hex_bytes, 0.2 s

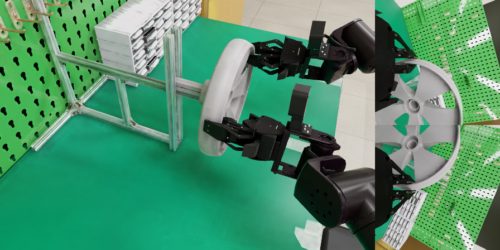R 154 448 679, -95 4 32, 28 -40 87, 16. L 48 469 440, -90 2 43, 42 27 87, 17. Camera 751, 0 73 68, 100 0 0

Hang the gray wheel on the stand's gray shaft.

7FC809849800800800FFF7FE801849800800800FFF
